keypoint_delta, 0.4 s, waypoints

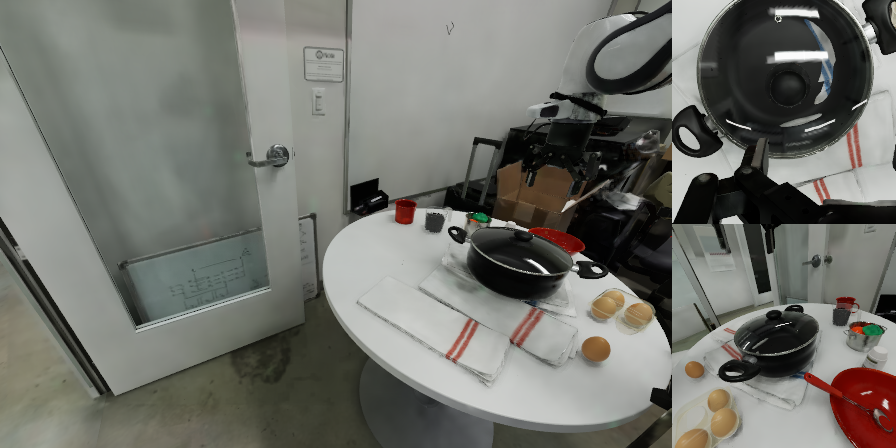R 520 228 614, 3 100 -3, 43 -4 -90, 84. Camera 516, 0 46 89, 100 -1 0

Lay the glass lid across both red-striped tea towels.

R505526525478497497509505516
